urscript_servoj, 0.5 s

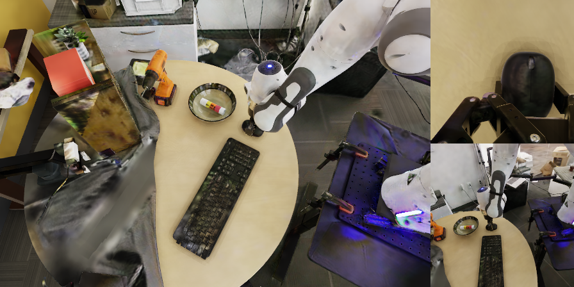R joints -8 47 -2 -120 8 167 -18, 532 -97 14, 0 1 -100, 1 100 1, 63. Camera 431 450 915, 21 -41 -89, -89 -45 0
servoj([-0.1381, 0.8253, -0.0322, -2.0975, 0.1454, 2.9111, -0.3105])
rq_move(72)

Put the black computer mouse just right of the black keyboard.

servoj([-0.1337, 0.8294, -0.0383, -2.0964, 0.1212, 2.9173, -0.2991])
rq_move(0)
